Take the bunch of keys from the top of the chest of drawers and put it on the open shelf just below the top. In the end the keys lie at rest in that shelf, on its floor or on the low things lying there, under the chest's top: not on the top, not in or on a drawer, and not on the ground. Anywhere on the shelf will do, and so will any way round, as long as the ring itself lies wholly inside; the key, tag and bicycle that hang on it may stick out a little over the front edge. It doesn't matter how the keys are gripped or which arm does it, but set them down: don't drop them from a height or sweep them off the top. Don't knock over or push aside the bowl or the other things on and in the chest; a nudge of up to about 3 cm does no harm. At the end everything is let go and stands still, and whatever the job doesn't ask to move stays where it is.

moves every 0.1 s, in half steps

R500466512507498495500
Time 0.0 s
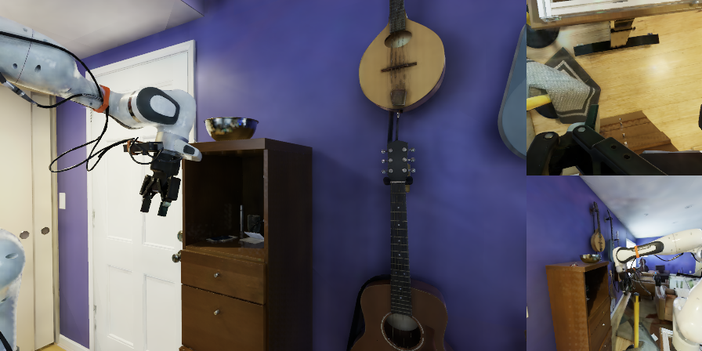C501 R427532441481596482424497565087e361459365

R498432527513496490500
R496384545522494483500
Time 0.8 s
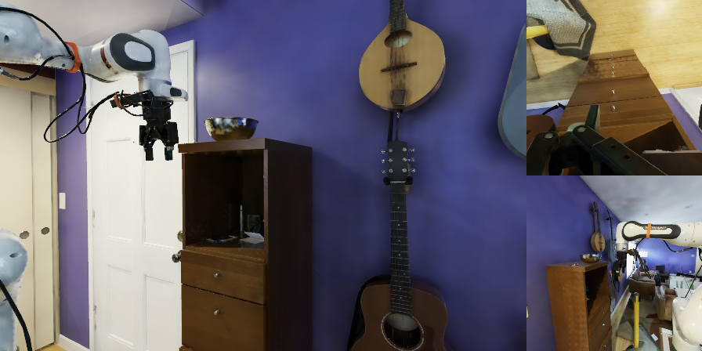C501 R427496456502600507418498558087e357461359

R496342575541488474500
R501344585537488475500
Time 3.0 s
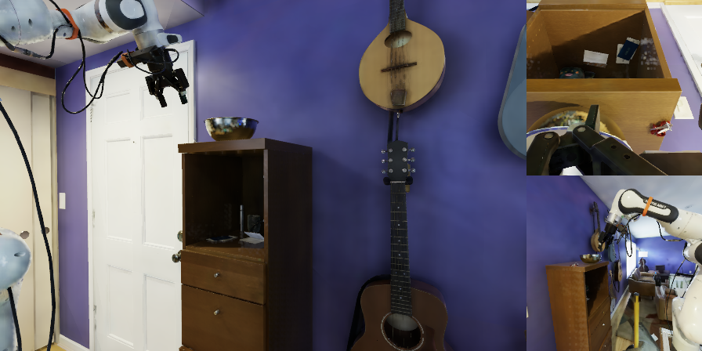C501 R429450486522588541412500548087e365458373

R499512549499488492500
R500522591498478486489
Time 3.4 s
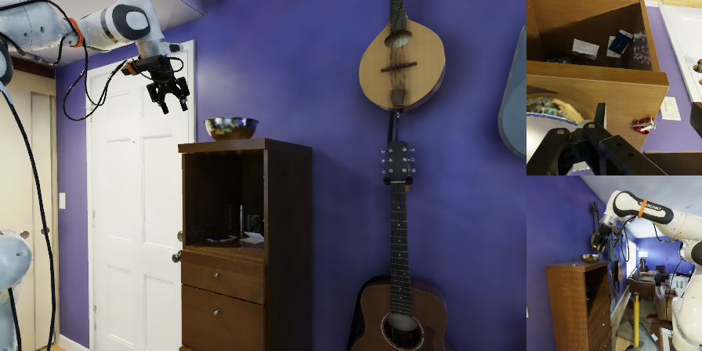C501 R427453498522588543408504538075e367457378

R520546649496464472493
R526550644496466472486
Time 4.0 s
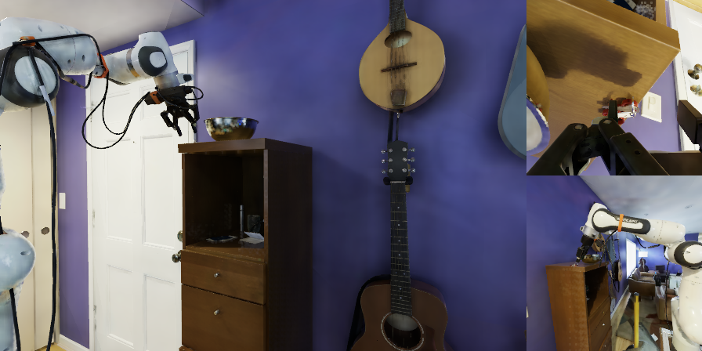C501 R430467526523586546403517516056e374458392

R516504526500492486500
R511492509501496490500
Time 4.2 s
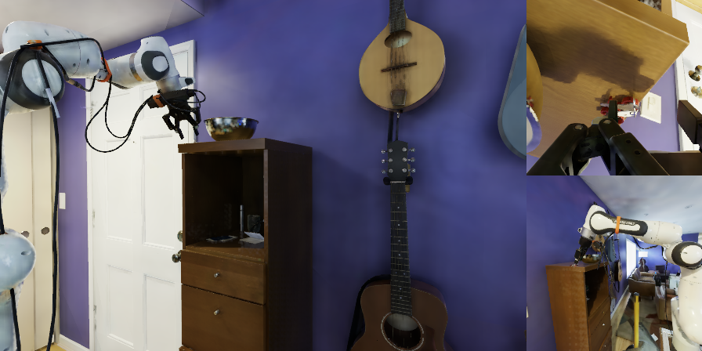C501 R430468528523586546403519514056e375459394

R510488501501498492500
R510490499501498492500
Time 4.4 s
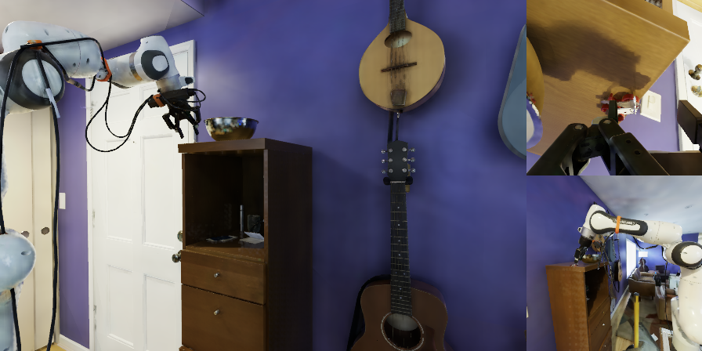C501 R430467528523585547403519513056e375459394

R510494499501500492500
R508496499501500494500
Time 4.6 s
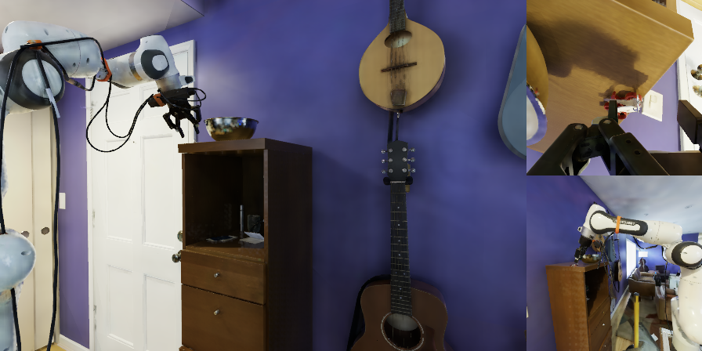C501 R431467528525585547403521513056e375459394

R504498499
hold
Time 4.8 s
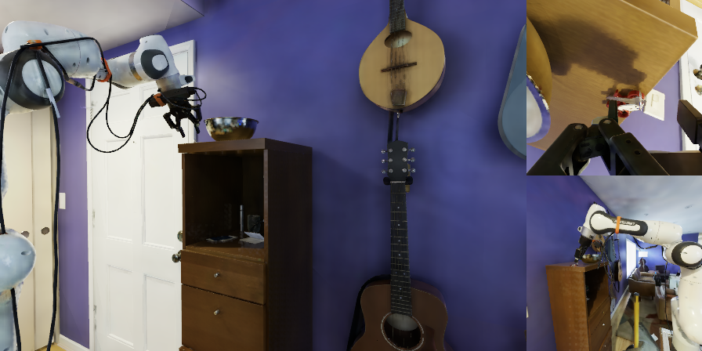C501 R432466528526584547403522513056e375459394

hold
R500504498
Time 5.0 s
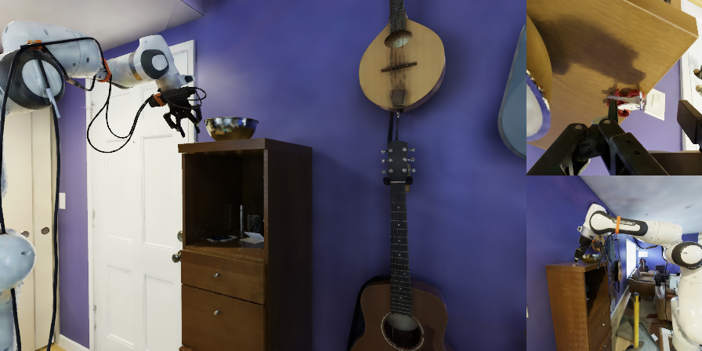C501 R432466529526584547403522513056e375459394

R500504498
R499504496
R499504496
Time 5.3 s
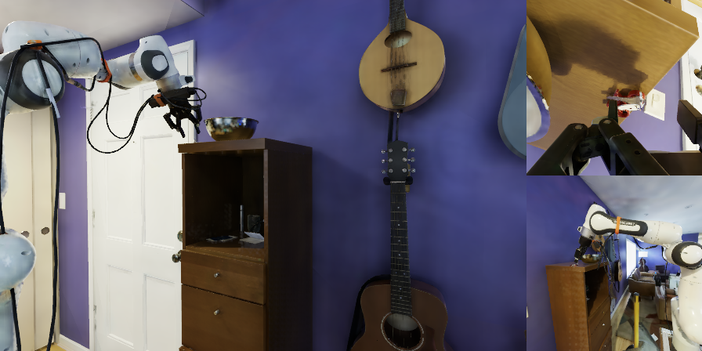C501 R432466529526584547403522513056e375459394

R499502496
R499500496
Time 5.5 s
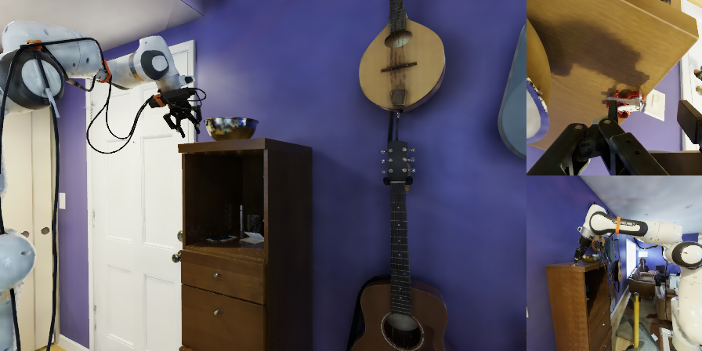C501 R432467529526584547403522513056e375458394

hold
hold
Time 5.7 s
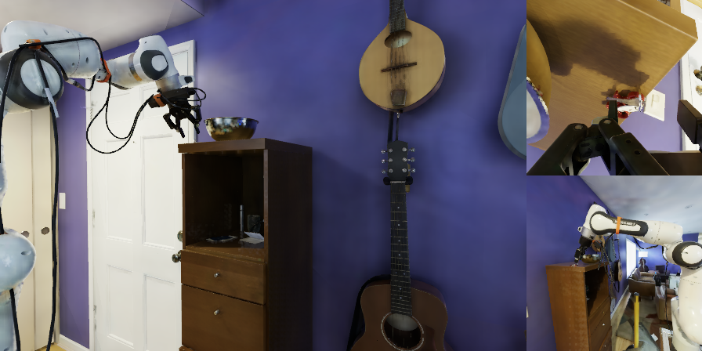C501 R432467528526584547403522513056e375458394

hold
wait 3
R505510505500500500490
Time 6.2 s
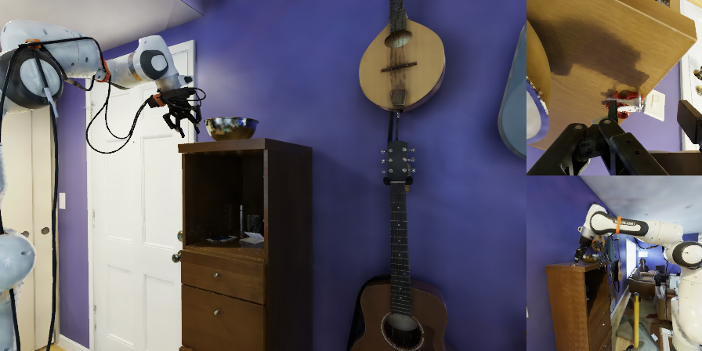C501 R431467528526584547403522513055e375458394

R508518511500500500490
R510526517500500500482
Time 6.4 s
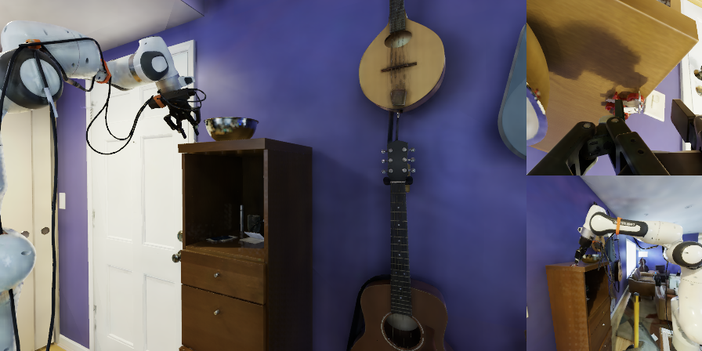C501 R432467528526584547403522513046e375458394

R513530518500500500490
R513530520500500500484
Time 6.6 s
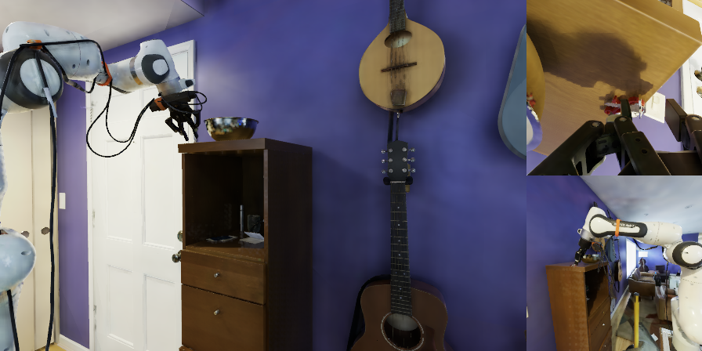C501 R432469529526584547403523513035e375458394

R513528520498500500493
R513520518498500500466
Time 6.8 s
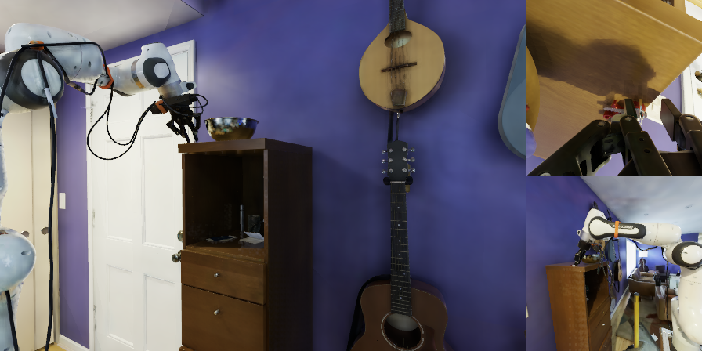C501 R433472530526584547403522513026e375458394

R510512515500500500472
R510506511500500500475
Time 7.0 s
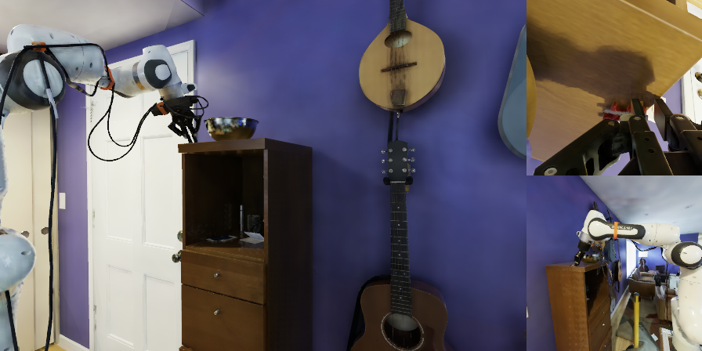C501 R433473531526585547403522513016e375459395

R507502509500500500485
R507502507500500500494
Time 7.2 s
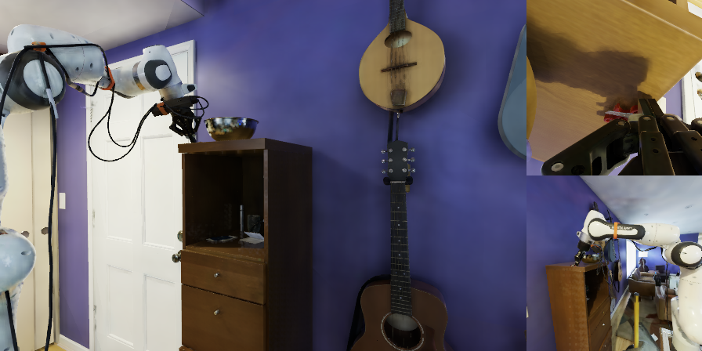C501 R433473531526584547403522513003e375459395

R507502507
R507502507
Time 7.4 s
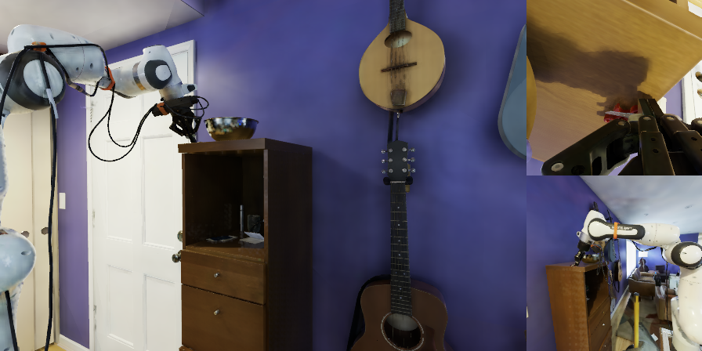C501 R433473531526584547403522513003e375459395

R505502507
R505484505
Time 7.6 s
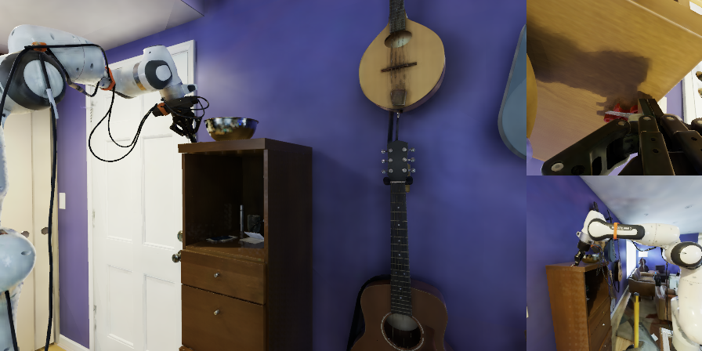C501 R433473532526584547403522513003e376459395

R503466504
R497440492
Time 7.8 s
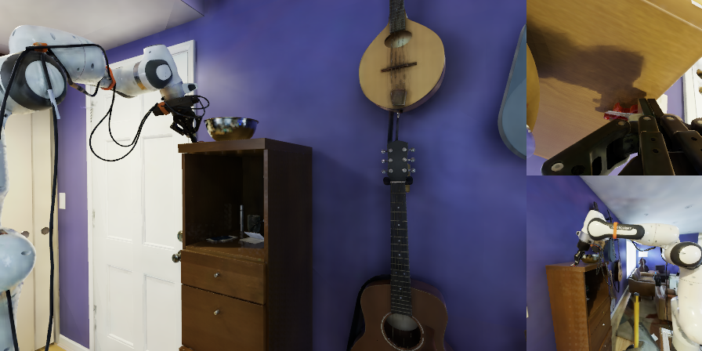C501 R434471532526584548403523513003e376459395

R489420477
R476420457
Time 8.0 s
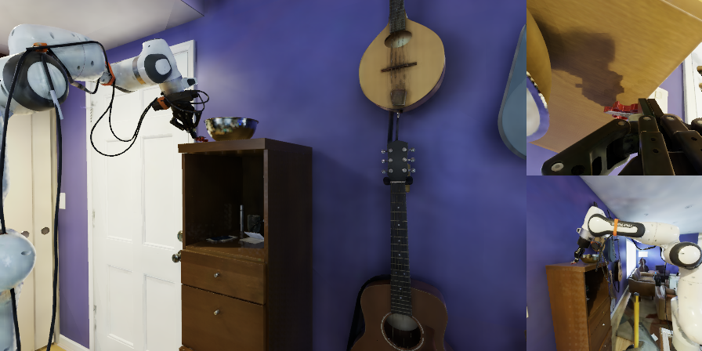C501 R433466531526583549404523513003e376459396

R466426442
R469452452
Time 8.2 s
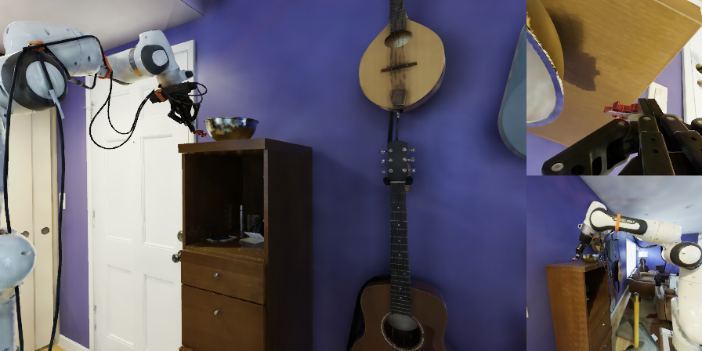C501 R433462529527583549404523514003e376459395

R473474463
R479490477
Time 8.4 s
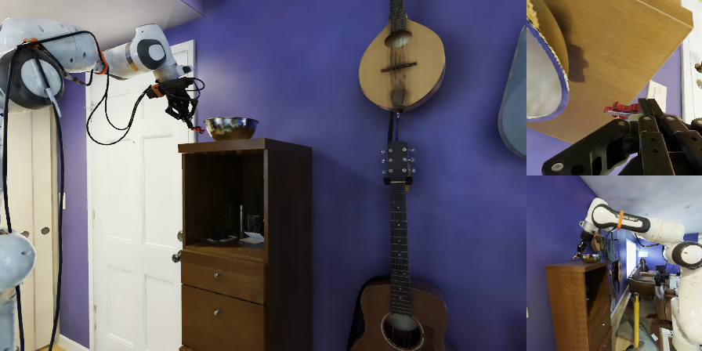C501 R431458526527583549404523514003e375458394

R484498486
R486502488
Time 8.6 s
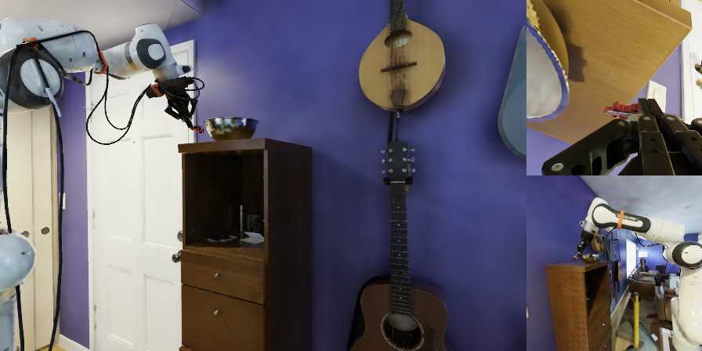C501 R431458526527583549404523514002e375458394

R486500488
R486498490
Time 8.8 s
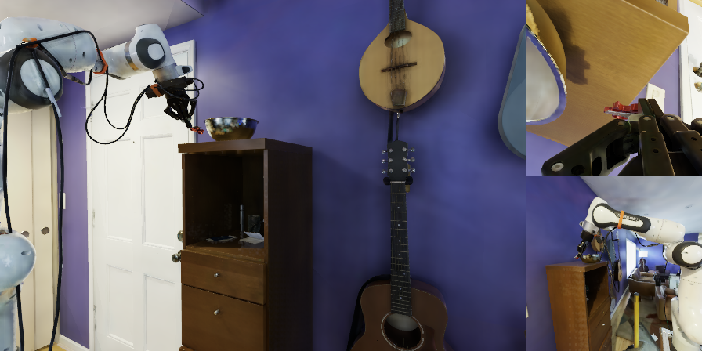C501 R430459525526584547404523513002e375458394

R491496493
R494496497
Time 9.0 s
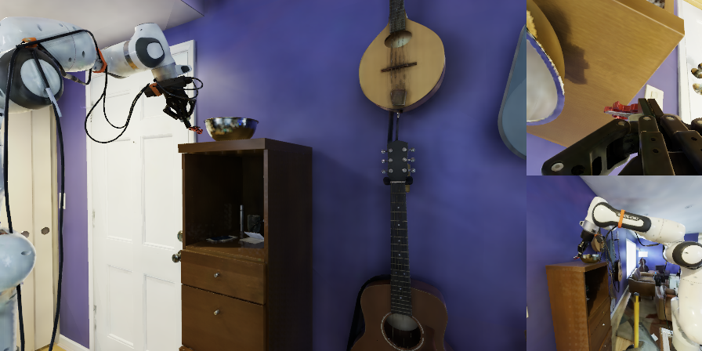C501 R430459524526584547403523513002e375458394

R498498498
R498498500
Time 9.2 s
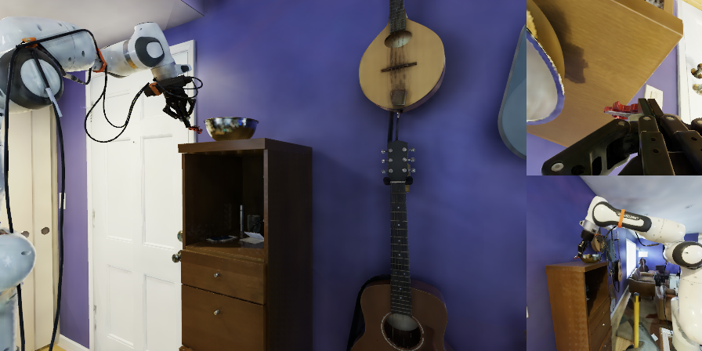C501 R429458524526584547403523513002e375458394

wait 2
R488500471502502502498
R476500441502504502498
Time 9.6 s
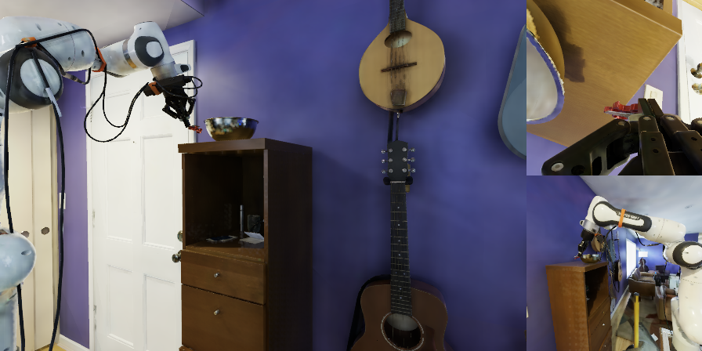C501 R429458524526584547403523513002e375458394

R458502397503506504498
R445504360505510505498
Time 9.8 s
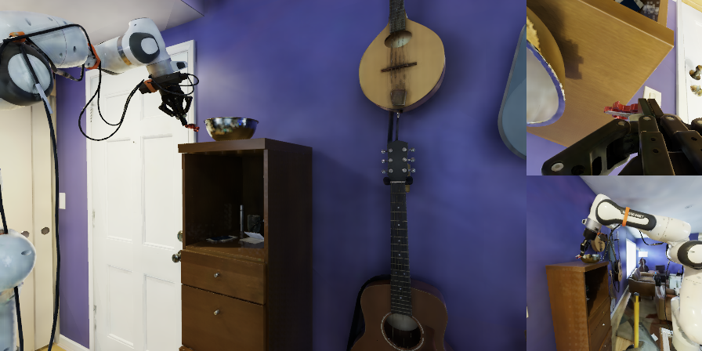C501 R426457518526584547404523513002e372458387

R440526339505512507498
R440550329507514509498
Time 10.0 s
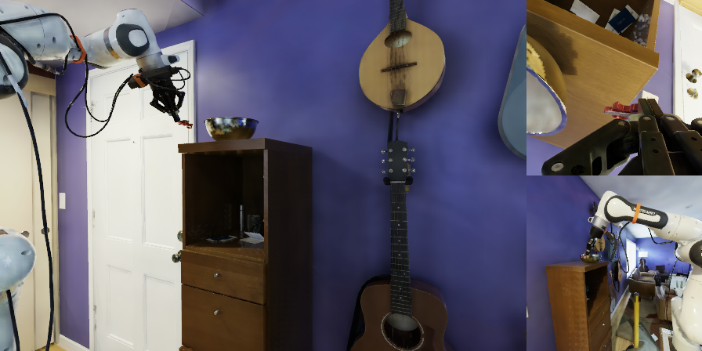C501 R422456507527584547404522515002e367458378

R458600352508516511498
R476640380510518511498
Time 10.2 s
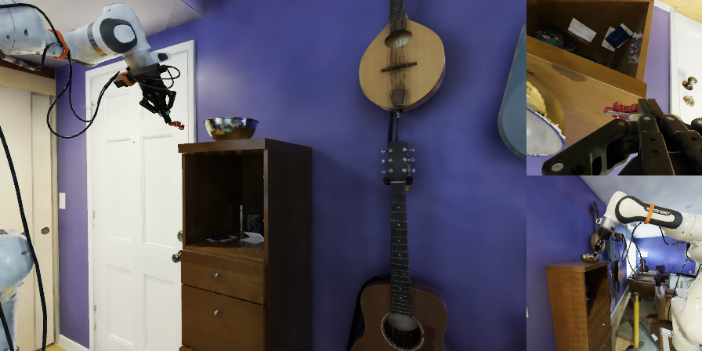C501 R419458498526585546404521517002e362458369

R500672425513518508498
R514688458513516508498
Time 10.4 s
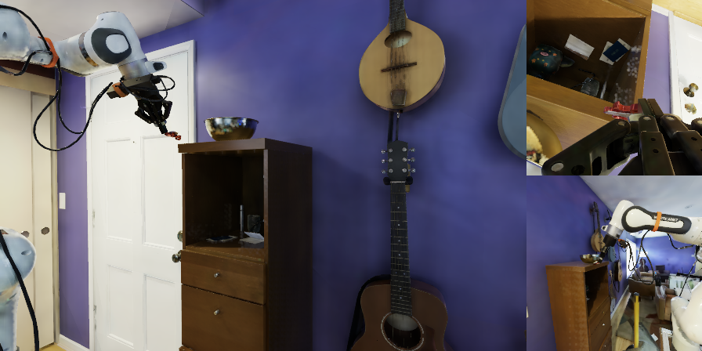C501 R419472491526585546404518521002e357461358

R523692477513516508498
R526686482515516506498
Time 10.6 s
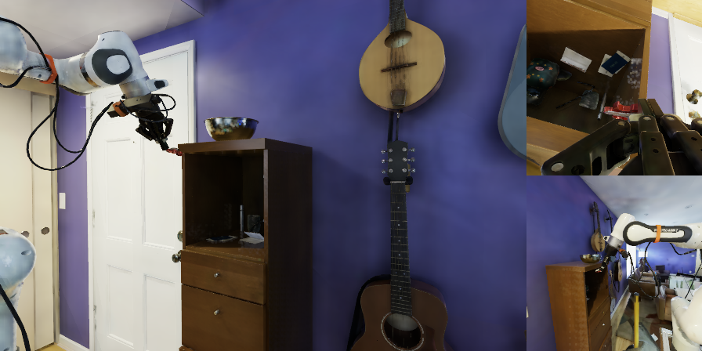C501 R420486489526585546404516523002e355463354

R528680484515516506498
R528674482515516506498
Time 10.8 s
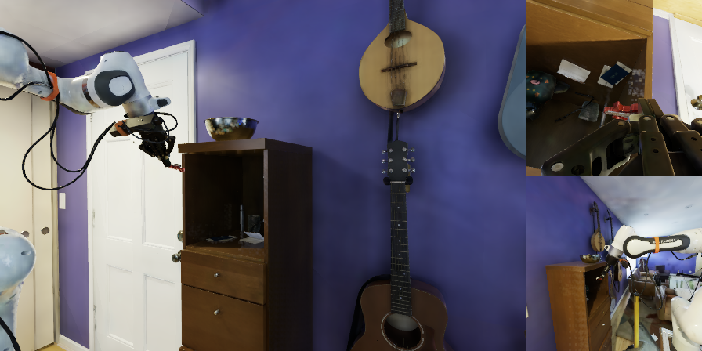C501 R422499489526585546404515525002e355464352

R530670480515516506498
R530666480515516506498
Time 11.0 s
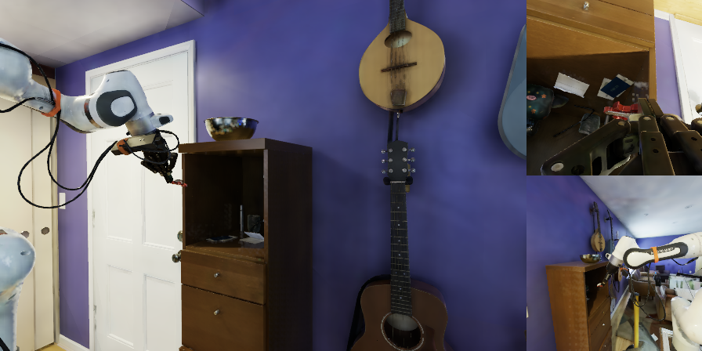C501 R424512488525585547405513528002e354465351

R535664487515516506498
R538662495515518506498
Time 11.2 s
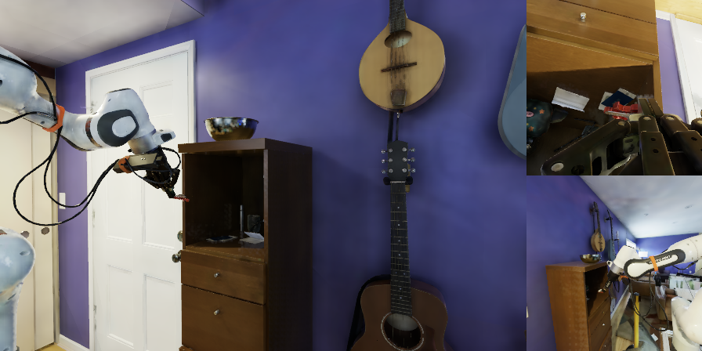C501 R426521488525584548405512530002e354465351

R551656515513518504498
R561652534513516504498
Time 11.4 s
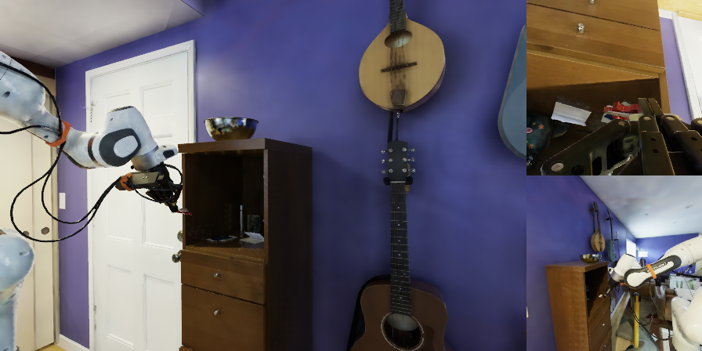C501 R429536488526583549406510533002e356463355

R578630568511514505498
R590610595508510503498
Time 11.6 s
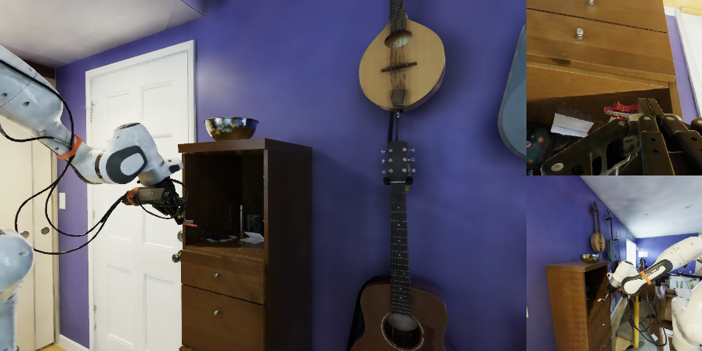C501 R433545491526583550407508535002e361460363

R600576624505508503498
R605550645504506501498
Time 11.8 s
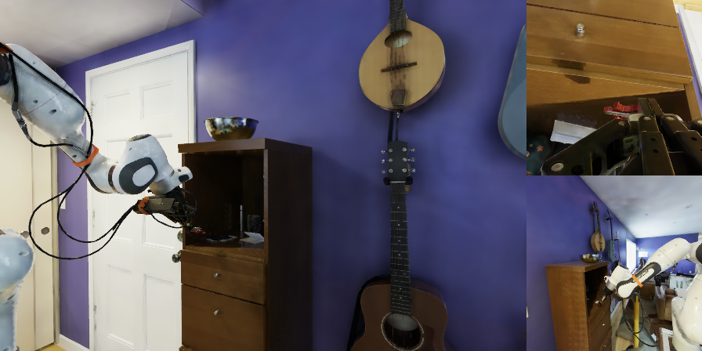C501 R437551496527583550407508537002e366458371

R598534644
R589528633
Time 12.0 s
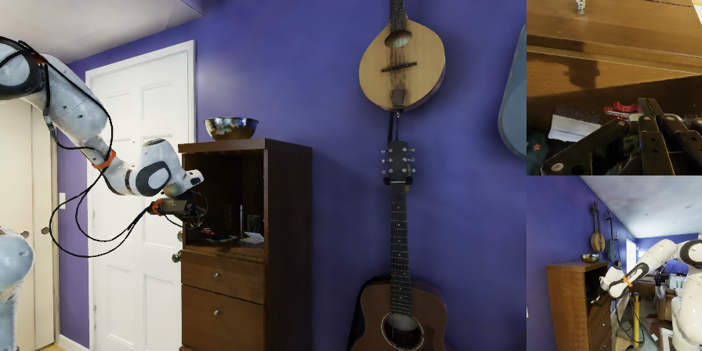C501 R445554508527583549408507538002e374458385

R568536600
R550542572
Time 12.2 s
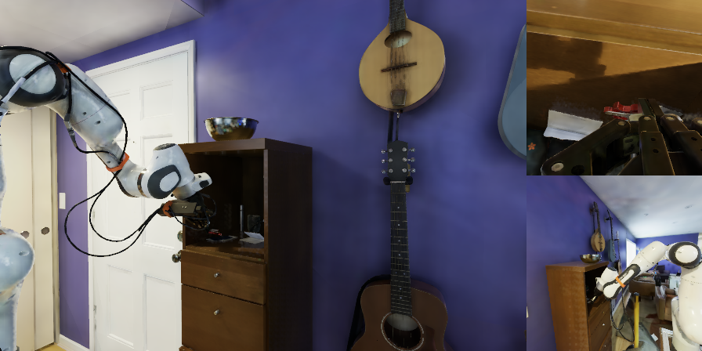C501 R450556515526583549408507538002e378459393

R530548540
R517550520
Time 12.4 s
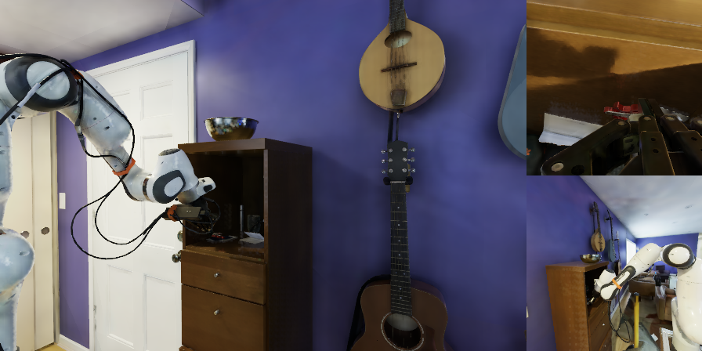C501 R451559517526583549408507538002e380459397

R507548505
R504544497506502497498
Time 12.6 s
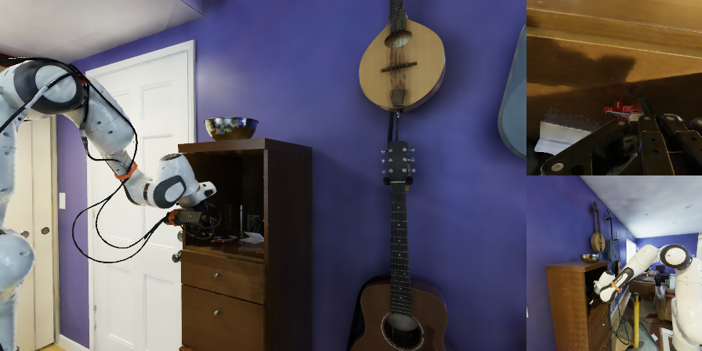C501 R452564518526583549408507538002e382460400

R501530496506502497498
R501518494
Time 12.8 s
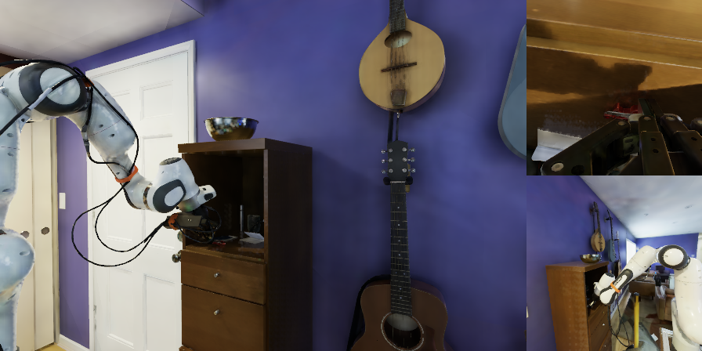C501 R452567518526583549408507538002e383461401

R501506496
R501500496506502497498
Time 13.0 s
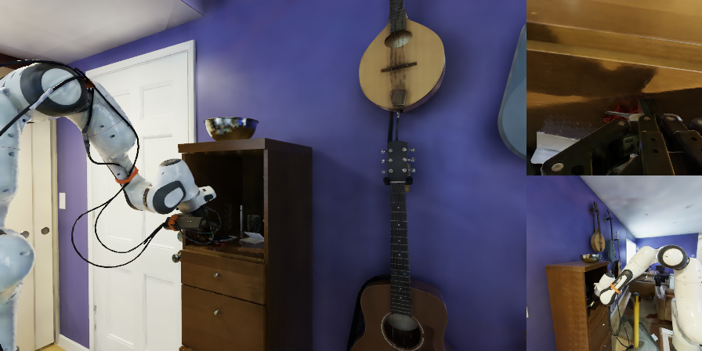C501 R452567518526583549408507538002e383461402

R501498496
R503498495
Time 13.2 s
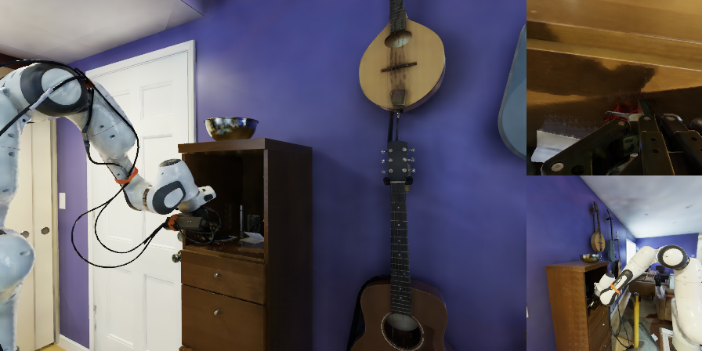C501 R452567518527583549408507538002e383461402

R501500496
R501500496
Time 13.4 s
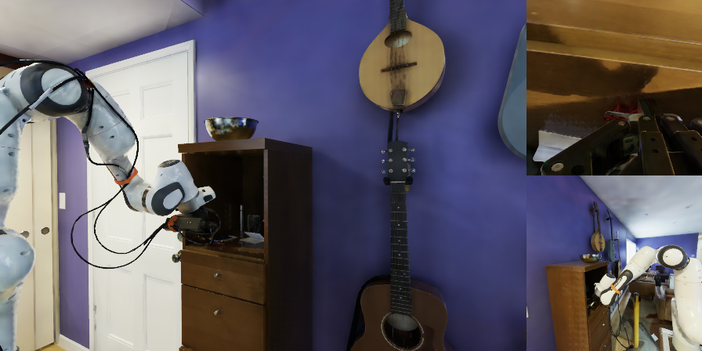C501 R452567518527582550408507539002e383461402

hold
hold
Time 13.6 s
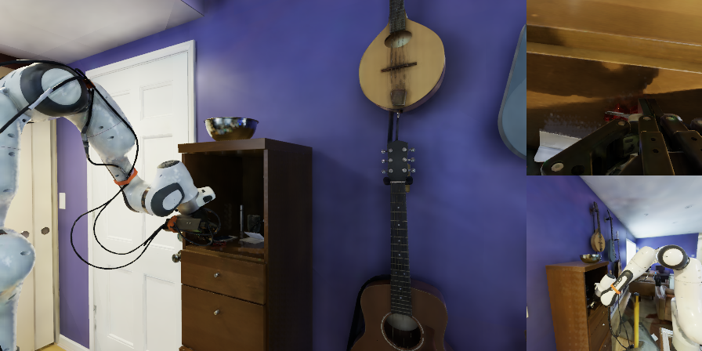C501 R452567517528582551408507539002e383461402

R500498498500498500533
R500498498500498500533
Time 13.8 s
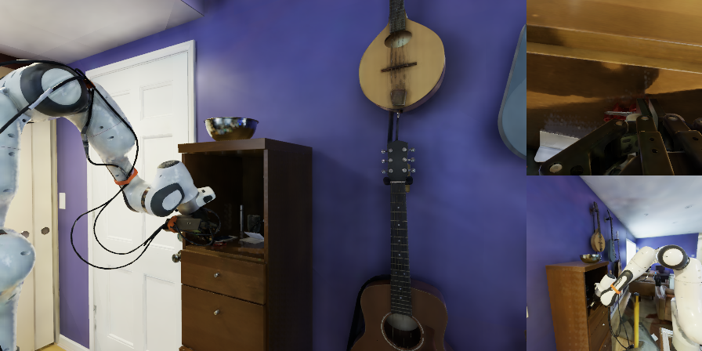C501 R452567517528582551408507539010e383461402

R498496498500500500530
R496496501500500500521
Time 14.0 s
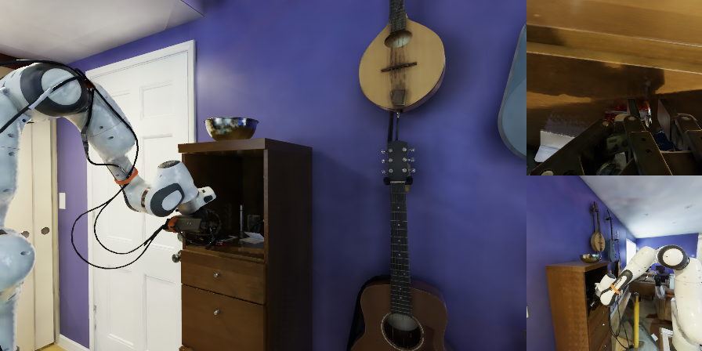C501 R452567517528582551408507538027e383461402

R490478487500500500512
R484460474
